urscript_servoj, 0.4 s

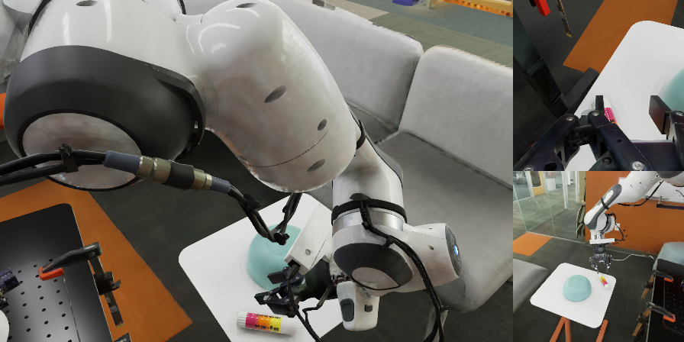R joints -34 59 14 -91 11 105 28, 470 -78 103, -46 62 -64, 83 54 -8, 51. Camera 210 -475 744, 40 68 -61, 86 -51 0
servoj([-0.5996, 1.0341, 0.2502, -1.5935, 0.1983, 1.8405, 0.4965])
rq_move(108)

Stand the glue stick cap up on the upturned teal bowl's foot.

servoj([-0.5597, 1.0920, 0.2379, -1.4707, 0.0831, 1.7936, 0.3761])
rq_move(107)
